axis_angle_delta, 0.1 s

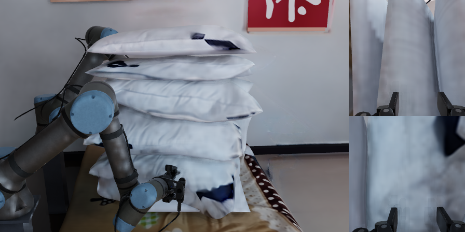R 600 -218 186, 44 84 -32, -10 -31 -95, 53. L 617 312 210, 17 -95 -26, -10 -28 95, 52. Camera 487 -1535 950, 7 93 -35, 100 -8 0

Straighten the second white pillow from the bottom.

right position: -0.1 0.3 -1.6; rotation: 0.31 -0.26 -0.92 1.6; gripper: 5.3
left position: 0.0 0.1 -1.4; rotation: -1.00 -0.07 0.00 0.8; gripper: 5.3
